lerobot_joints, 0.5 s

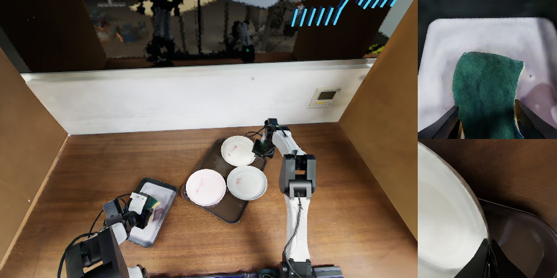R joints -4 140 119 -57 -14 22, 528 -246 35, 22 22 -95, -36 -88 -29, 3. L joints 25 82 20 5 32 39, 285 280 26, 65 -28 -71, -39 -92 1, 48. Camera -69 26 889, 65 -3 -76, -6 -100 -1
{"right_j1.pos": -4.3, "right_j2.pos": 140.1, "right_j3.pos": 118.7, "right_j4.pos": -57.0, "right_j5.pos": -14.1, "right_j6.pos": 21.9, "right_grip.pos": 3, "left_j1.pos": 24.9, "left_j2.pos": 81.9, "left_j3.pos": 20.4, "left_j4.pos": 5.4, "left_j5.pos": 32.0, "left_j6.pos": 38.9, "left_grip.pos": 52}

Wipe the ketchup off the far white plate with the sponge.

{"right_j1.pos": -4.3, "right_j2.pos": 140.1, "right_j3.pos": 118.7, "right_j4.pos": -57.0, "right_j5.pos": -14.1, "right_j6.pos": 21.9, "right_grip.pos": 0, "left_j1.pos": 24.2, "left_j2.pos": 71.4, "left_j3.pos": 27.0, "left_j4.pos": -10.8, "left_j5.pos": 31.6, "left_j6.pos": 38.0, "left_grip.pos": 5}
